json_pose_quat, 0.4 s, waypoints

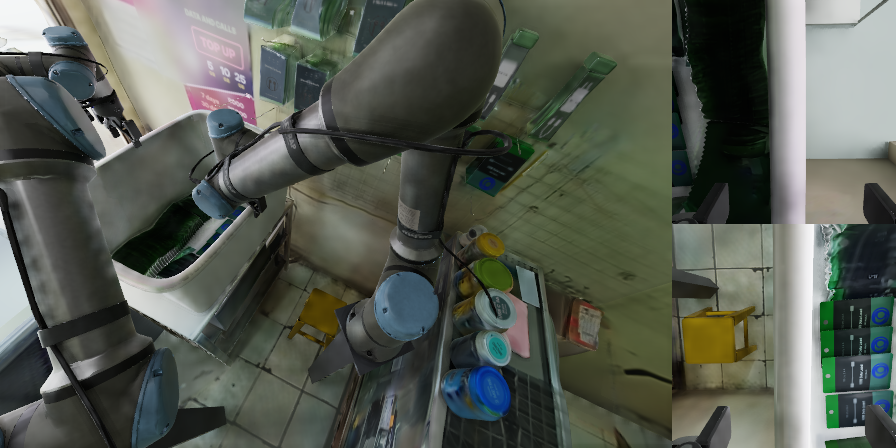R 464 -66 13, -1 -1 -100, 71 70 -1, 88. L 853 253 11, -1 -1 -100, 71 70 -1, 87. Camera -59 -40 663, 49 -36 -80, -37 -91 19
{"right": {"position": [0.464, -0.066, 0.013], "rotation": [0.003, -0.385, -0.923, 0.005], "gripper": 0.088}, "left": {"position": [0.853, 0.253, 0.011], "rotation": [0.003, -0.388, -0.922, 0.005], "gripper": 0.087}}

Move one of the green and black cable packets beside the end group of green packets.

{"right": {"position": [0.468, -0.067, 0.067], "rotation": [-0.003, -0.356, -0.934, -0.001]}, "left": {"position": [0.854, 0.254, 0.060], "rotation": [0.000, -0.388, -0.922, 0.004], "gripper": 0.088}}
